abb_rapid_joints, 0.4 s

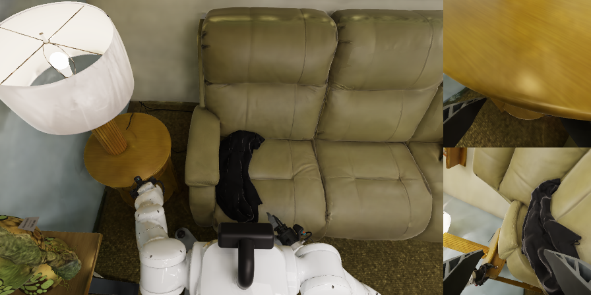R joints -111 -46 50 -79 97 -21 42, 289 -165 68, 85 51 -14, 13 -45 -88, 85. L joints 52 -65 -10 -11 -114 -2 14, 476 508 -52, 49 45 -74, 68 -73 0, 85. Camera -82 42 1336, 50 2 -86, 4 -100 -1
T_ROB_R: MoveAbsJ [-110.8,-46.1,50.3,-79.1,97.5,-21.2,41.7], vmax, fine, tool0;
T_ROB_R: g_MoveTo 85.4;
T_ROB_L: MoveAbsJ [52.2,-65.2,-10.1,-11.3,-113.9,-2.5,14.3], vmax, fine, tool0;
T_ROB_L: g_MoveTo 84.6;

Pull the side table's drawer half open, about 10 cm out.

T_ROB_L: MoveAbsJ [52.8,-66.3,-10.1,-10.1,-114.0,-2.7,13.8], vmax, fine, tool0;
T_ROB_L: g_MoveTo 84.9;
